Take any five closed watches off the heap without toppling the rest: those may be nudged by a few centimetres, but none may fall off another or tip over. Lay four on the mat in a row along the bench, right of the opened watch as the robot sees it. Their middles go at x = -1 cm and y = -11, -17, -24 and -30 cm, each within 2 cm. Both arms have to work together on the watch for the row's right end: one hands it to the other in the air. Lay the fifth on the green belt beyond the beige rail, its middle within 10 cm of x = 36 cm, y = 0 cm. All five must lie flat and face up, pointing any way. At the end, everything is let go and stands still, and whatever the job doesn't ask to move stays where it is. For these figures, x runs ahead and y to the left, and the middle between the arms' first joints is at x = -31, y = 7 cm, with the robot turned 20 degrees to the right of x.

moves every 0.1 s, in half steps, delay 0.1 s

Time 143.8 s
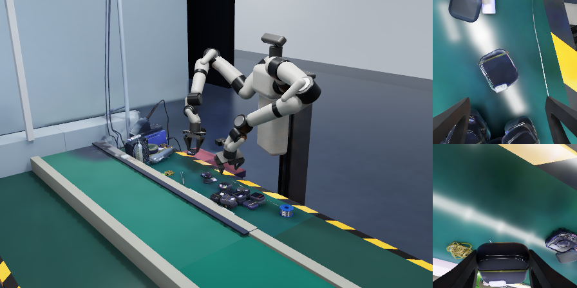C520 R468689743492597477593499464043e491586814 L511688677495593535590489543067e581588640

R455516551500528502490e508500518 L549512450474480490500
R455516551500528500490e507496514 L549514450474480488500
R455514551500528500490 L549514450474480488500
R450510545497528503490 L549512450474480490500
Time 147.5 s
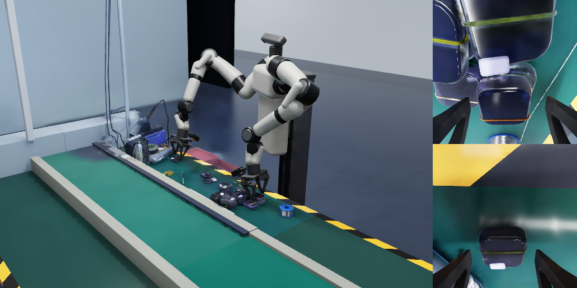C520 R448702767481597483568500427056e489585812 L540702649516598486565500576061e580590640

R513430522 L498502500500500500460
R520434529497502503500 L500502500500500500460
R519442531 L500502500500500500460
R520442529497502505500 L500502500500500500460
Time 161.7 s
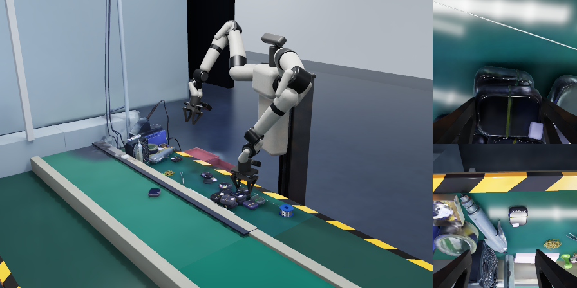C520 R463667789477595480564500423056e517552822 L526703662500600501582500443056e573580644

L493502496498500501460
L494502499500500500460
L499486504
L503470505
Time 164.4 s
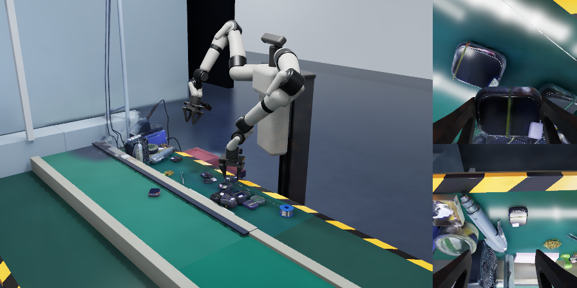C520 R463667789477595480564500423056e517552822 L513696679499600499596501473056e565583644

L455502565502476500490
L457502566502474499490
L457502566502474499490
L457504566502476500490
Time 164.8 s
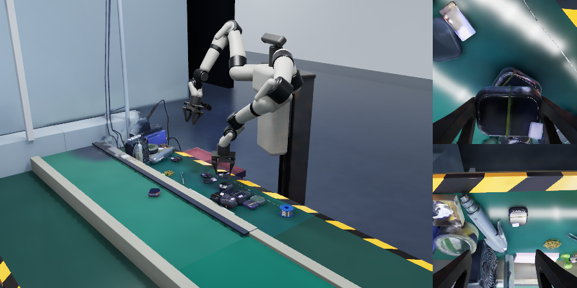C520 R463667789477595480564500423056e517552822 L504695689499600499600501493056e555591646

L457504566502476500490
L455504565502474500490
L452504562500474502490
L452504562499474504490
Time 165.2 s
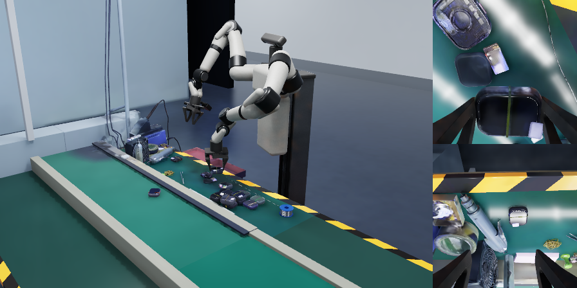C520 R463667789477595480564500423056e517552822 L496695701501600500599499511056e545602650

L451504564501474502490
L452502562501474502490
L450502560501474504490
L454502563501474502490
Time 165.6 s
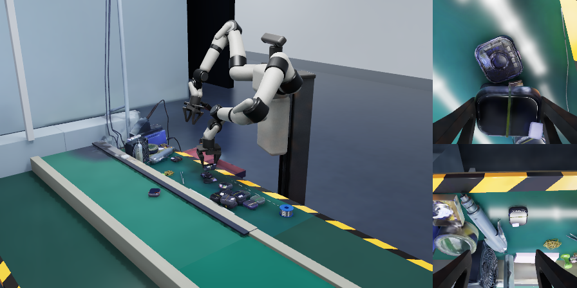C520 R463667789477595480564500423056e517552822 L488695711501600499595500530056e535613658

L454504563501472502490
L454508563501470502490
L459514560501472502490
L474512541500482502490
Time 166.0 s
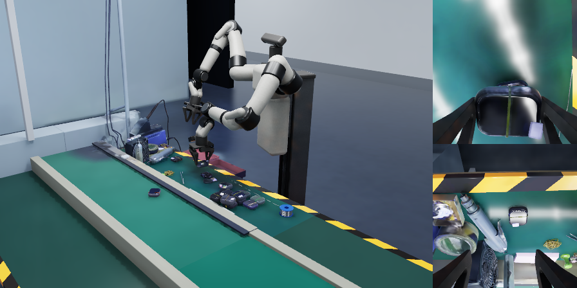C520 R463667789477595480564500423056e517552822 L479697722500600500587500548056e528624669

L479516528500490502490
L479524520500492502490
L482528516500492502490
L482522516499494504490
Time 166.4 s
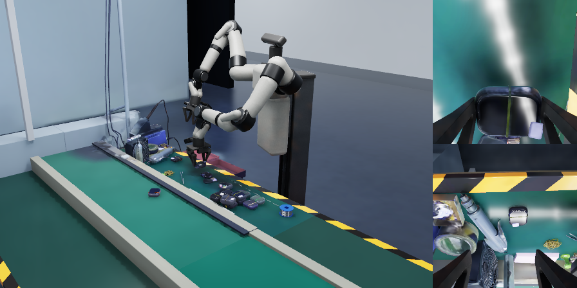C520 R463667789477595480564500423056e517552822 L477701728502600501583498555056e525627676

L483510510499496504490
L488510505e491492510
L489512502e490488508
L490510498
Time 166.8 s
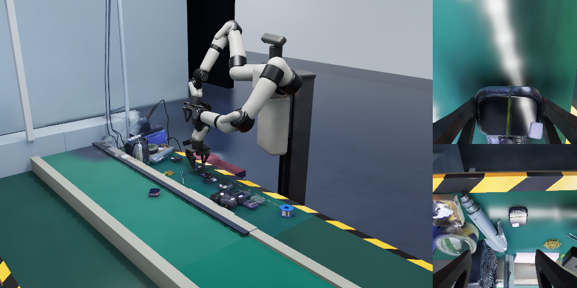C520 R463667789477595480564500423056e517552822 L476704730502600502582498557055e524629678

L489508502
L491508502
L494510501
L494510501e490488508
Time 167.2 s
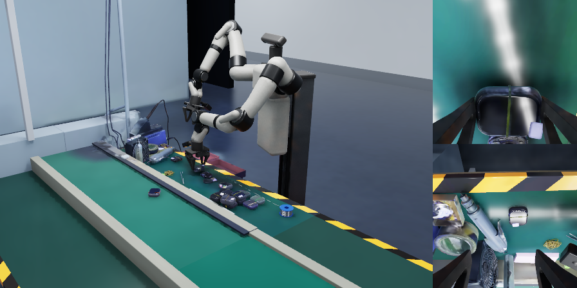C520 R463667789477595480564500423056e517552822 L475706729501600501582498557055e523628679

L493510502e488482507
L490502498497500503520
L490498500497500505520
L492500498497500503518
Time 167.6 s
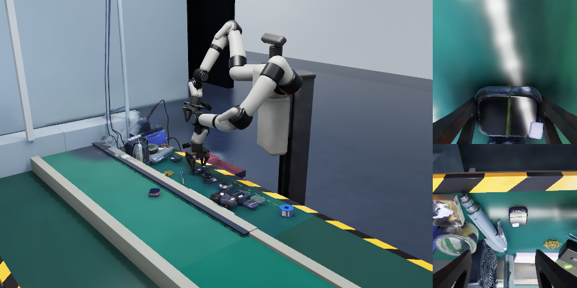C520 R463667789477595480564500423056e517552822 L475707730501600501582498557063e522626680

L494500499
hold
hold
hold
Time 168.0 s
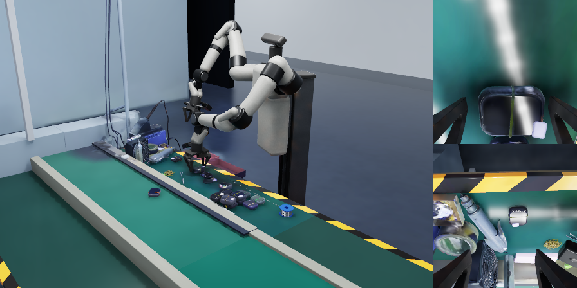C520 R463667789477595480564500423056e517552822 L474707730500600501582499557073e522626680

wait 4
L501480496
L503460495
L515450481
L522454462500496500500
L536476443
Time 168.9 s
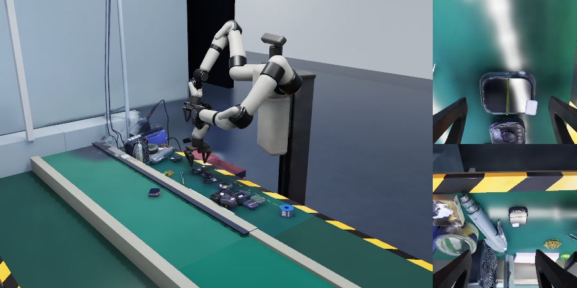C520 R463667789477595480564500423056e517552822 L476700729499600501583500556073e523624676

L540492438e531472442
L546504437500496498500e531464442
L538502435
L535502439
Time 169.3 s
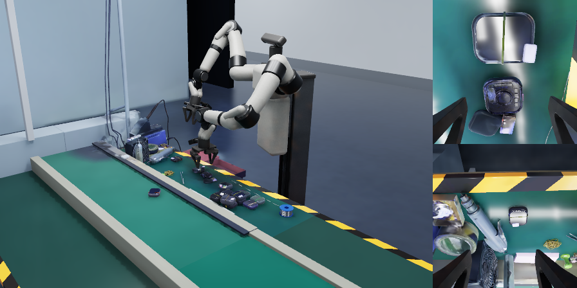C520 R463667789477595480564500423056e517552822 L484698718500600500581500558073e529620666

L543504441500496500500
L543506441
L541504440e535454459
L545504443500494498500e536452461
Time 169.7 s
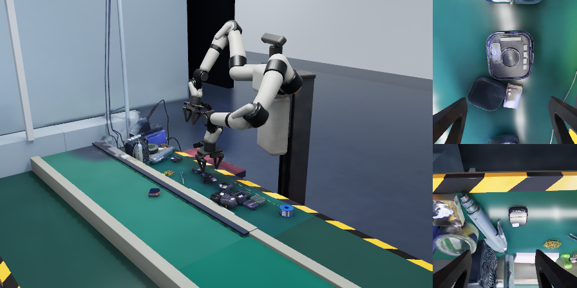C520 R463667789477595480564500423056e517552822 L491699707499600500581501559073e537616657

L539498440500490498500
L537500439500484502500
L542502444500478500500
L531504466500484498500
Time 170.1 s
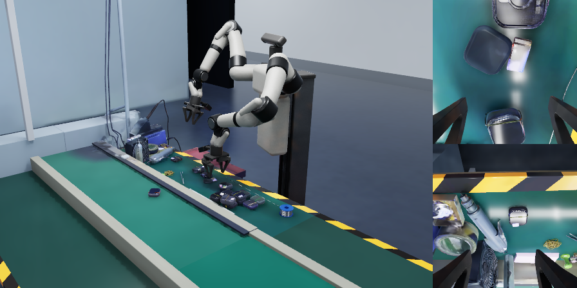C520 R463667789477595480564500423056e517552822 L498700695499600499576502565073e544609650

L523504475502486499500
L520500478502486500500
L524502471502486500500
L520502478502488499500
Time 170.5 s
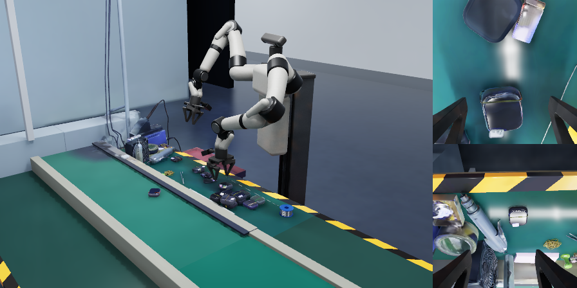C520 R463667789477595480564500423056e517552822 L503700689499600499569501572073e550609647

L513500489502492499500
L510500492
L510500494502494500500
L510500492502494500500
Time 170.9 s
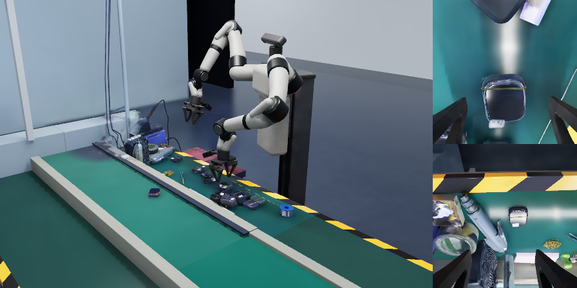C520 R463667789477595480564500423056e517552822 L505700686500600499566501575073e553608645

L510500492502494500500
L508500494
L508500494502494500500
L509500496
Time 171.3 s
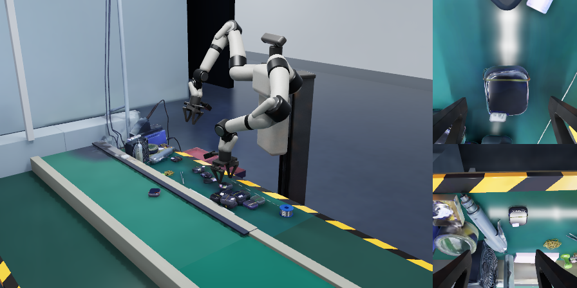C520 R463667789477595480564500423056e517552822 L507701684500600499564501577073e555607644

L507500498
hold
hold
L503500503
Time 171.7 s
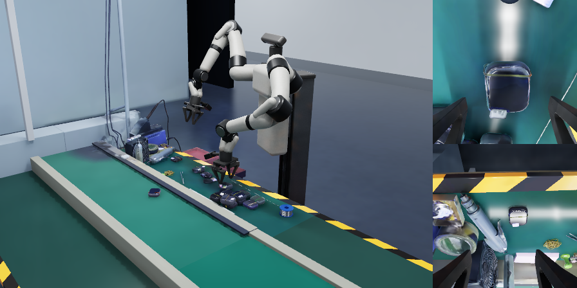C520 R463667789477595480564500423056e517552822 L508701683499600499562501578073e556607644

L503500503
hold
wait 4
L500510502500498498500
L500522502
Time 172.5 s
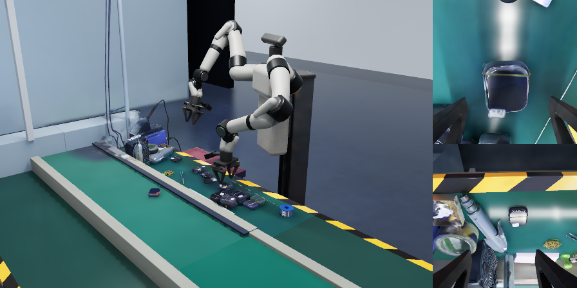C520 R463667789477595480564500423056e517552822 L508701683499600499562501578073e557607644

L498530500
L498530501
L500528502
L501526502
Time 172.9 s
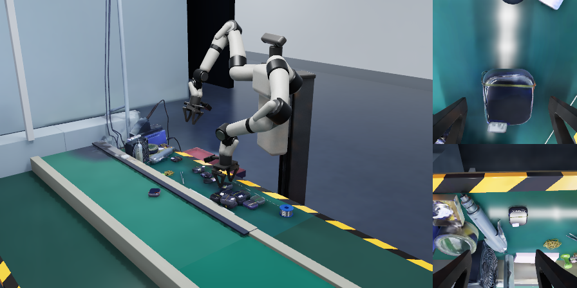C520 R463667789477595480564500423056e517552822 L507705683500600499561501579073e556610644

L501516502500500500460
L503508505500500500460
L501504502500500500460
L501504502500500500460
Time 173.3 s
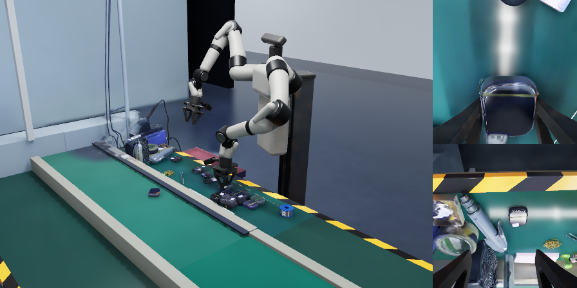C520 R463667789477595480564500423056e517552822 L507708683499600500561501579044e556611645

L501502502500500500460
L500502502500500500460
L500482500
L500460500
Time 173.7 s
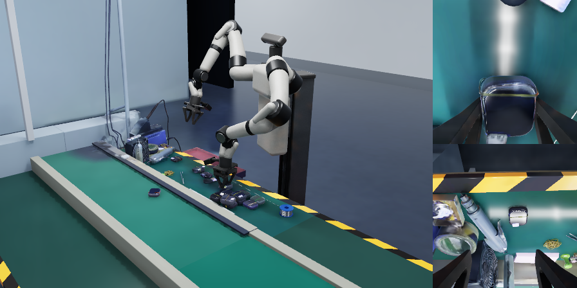C520 R463667789477595480564500423056e517552822 L508708683499600500561500579044e556611645

L500446498
L497444489
L497466487
L494484490
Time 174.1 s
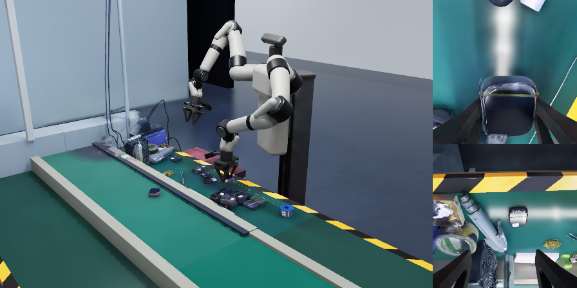C520 R463667789477595480564500423056e517552822 L508700685500600501561499579044e557607644

L498494491
L498494491
L498494491
L498494491
L497494495
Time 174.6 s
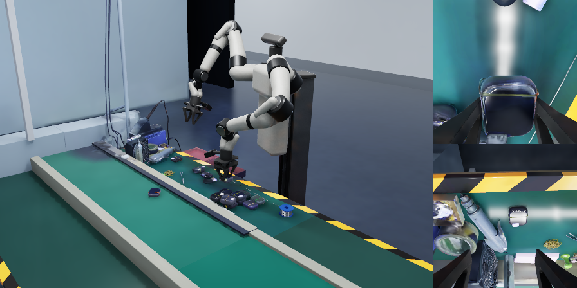C520 R463667789477595480564500423056e517552822 L508699684500600501561500579044e557606643

L497496497
hold
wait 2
L488500516500508500490
L475498533500516500490
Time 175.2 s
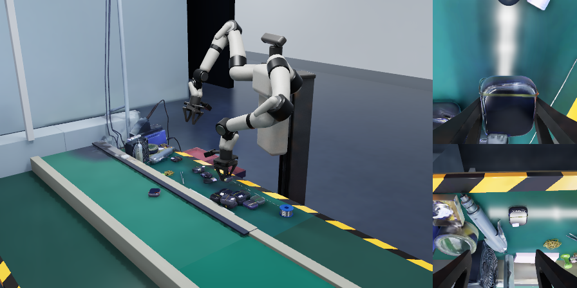C520 R463667789477595480564500423056e517552822 L508698684500600500561501579044e556606644

L462498555502524500490
L458500562502526499490
L458502562500528498490
L460500564500528498490
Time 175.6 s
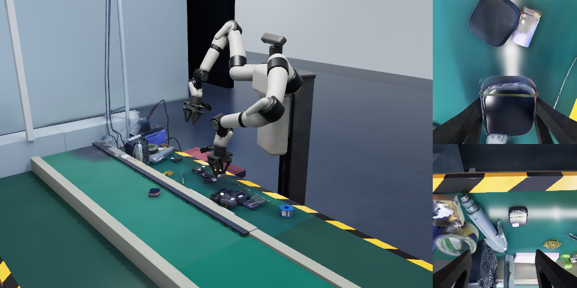C520 R463667789477595480564500423056e517552822 L500697692499600499572501569044e548609648

L460500564502520499490
L458498562502512500490
L460500562
L458500564e447512547
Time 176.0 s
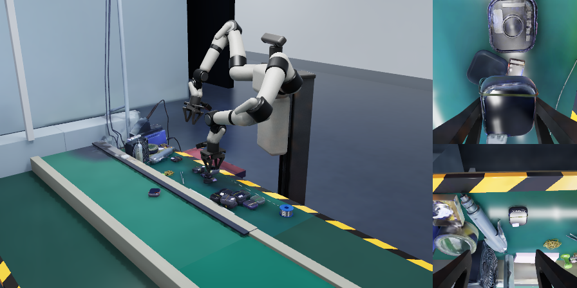C520 R463667789477595480564500423056e517552822 L492697703499600499580501560044e538611655

L459504566e447508551
L458500564
L456496563500504500490
L458496564
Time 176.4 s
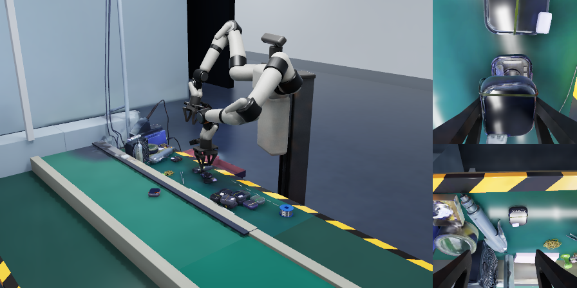C520 R463667789477595480564500423056e517552822 L484697714499600499580501560044e529613664

L461500567
L461500569e456488561
L463502567502504499490e457480566
L461496567
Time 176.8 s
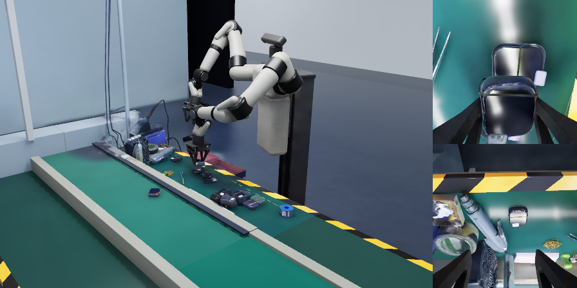C520 R463667789477595480564500423056e517552822 L475696725500600498580501559044e521614675

L459502568
L464510563
L479510544e480484549
L487520536e486486540
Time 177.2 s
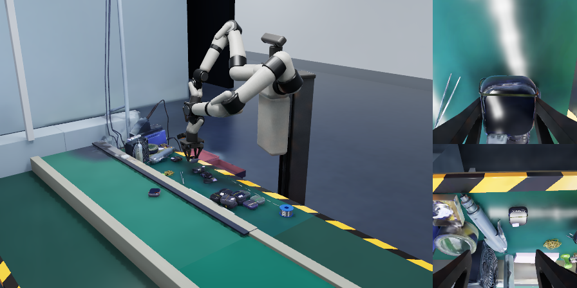C520 R463667789477595480564500423056e517552822 L468697735499600499581502559044e515612687

L490526524
L486526523
L493524527
L502518519
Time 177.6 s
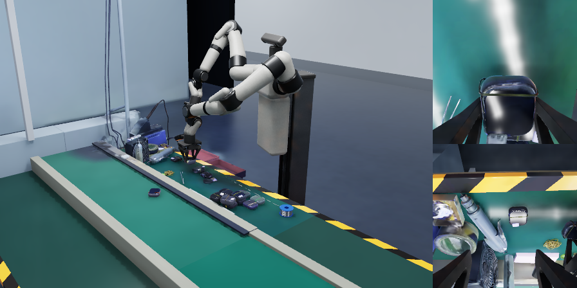C520 R463667789477595480564500423056e517552822 L465701739499600499581502559044e513611693

L503516513
L504520509
L504520509
L504518509e499498512
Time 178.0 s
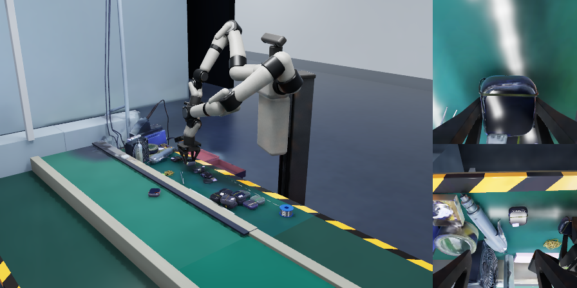C520 R463667789477595480564500423056e517552822 L464703740499600499581502559044e513612696

L503516511e499496512
L504512509
L500510510
L502512509
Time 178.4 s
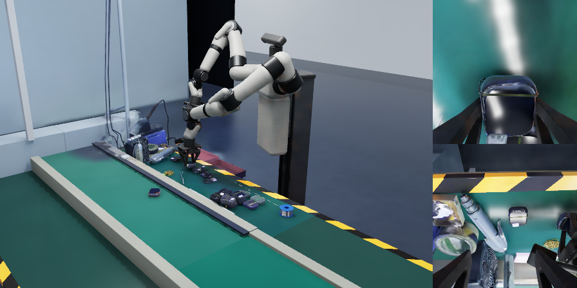C520 R463667789477595480564500423056e517552822 L464706740499600499581502558044e513612697

L504508507502502499529
L504506507502504499529
L504506507502502499527
L503504505502502499508
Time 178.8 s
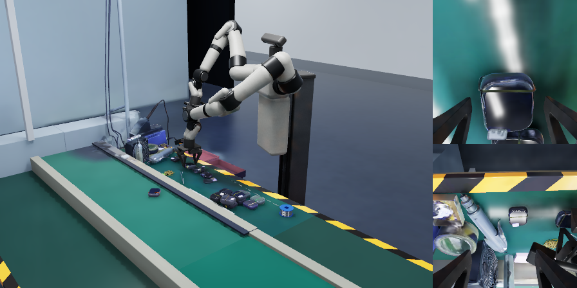C520 R463667789477595480564500423056e517552822 L464706740500600499581501558068e512612698

L503504505
L501502504
hold
hold
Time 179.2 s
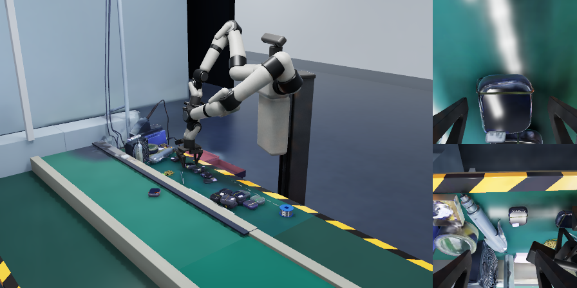C520 R463667789477595480564500423056e517552822 L464707741500600500582500558072e512612698

hold
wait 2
L503480497
L506460491
L519450474498508501500
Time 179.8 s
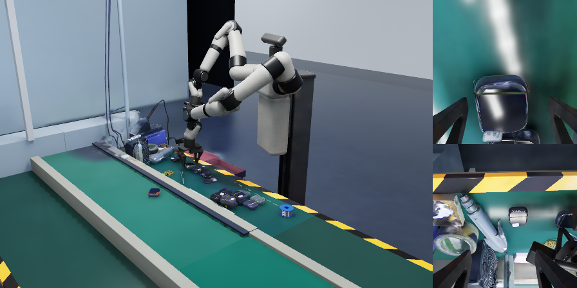C520 R463667789477595480564500423056e517552822 L465705742501600501582499557072e513611697

L524452452497516503500
L534472434496520501500
L540490427496520499500
L545498433498522500500
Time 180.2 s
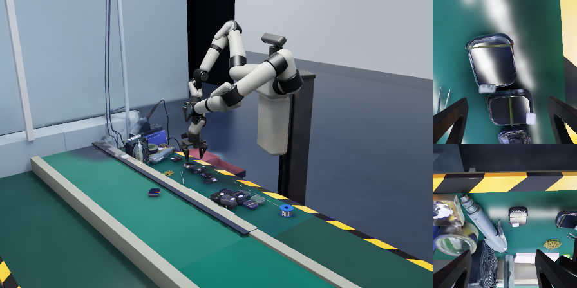C520 R463667789477595480564500423056e517552822 L472698735500600501589500546072e515604686

L542496436500524502500
L540496436500522502500
L541496434498522500500
L540496436498522500500
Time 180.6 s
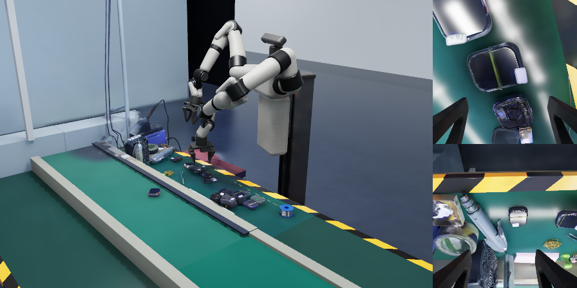C520 R463667789477595480564500423056e517552822 L481698724500600501596500530072e520596676

L542496438500522502500
L543496441500522502500
L544496439500522500500
L541494440500522500500
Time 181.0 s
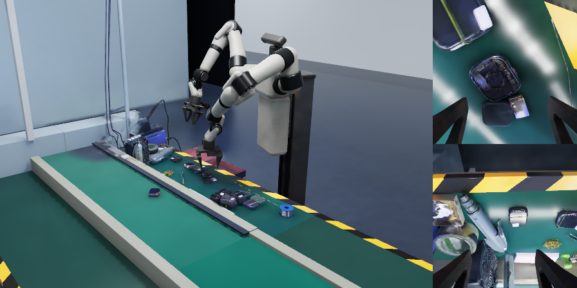C520 R463667789477595480564500423056e517552822 L490699713500600500599500512072e526588669

L542494438500522502500
L543494441498522501500e543468465
L543494442500522500500e545472466
L544496445500522500500
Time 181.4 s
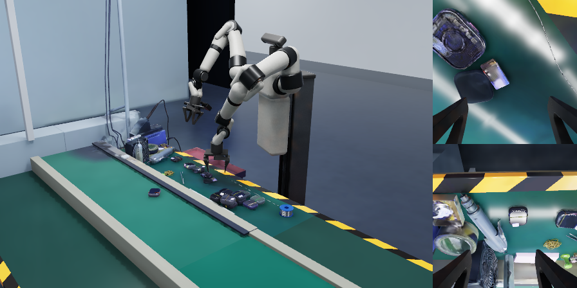C520 R463667789477595480564500423056e517552822 L498699702499600500600501495072e533581663

L546498439500522500500
L544494445500522500500
L542494444500522502500e555480468
L542494444500522502500e560486465
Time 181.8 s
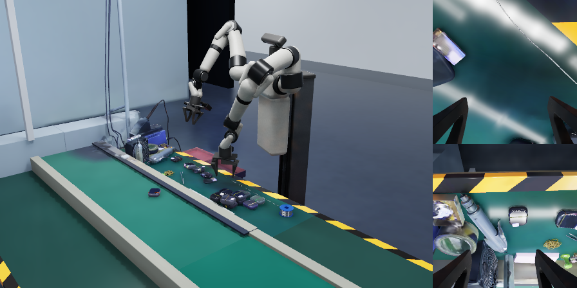C520 R463667789477595480564500423056e517552822 L507699690499600500597500477072e541575659

L547498443502520500500
L552500445500522498500
L540496444500522502500e559488477
L533494442499522504500e566494473
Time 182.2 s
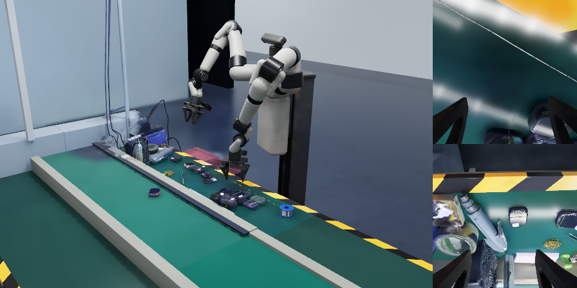C520 R463667789477595480564500423056e517552822 L518699680501600500591499460072e551572655

L543498441500518502500
L550502446502520500500
L543502441501520502500
L528498437501522504500e558500483
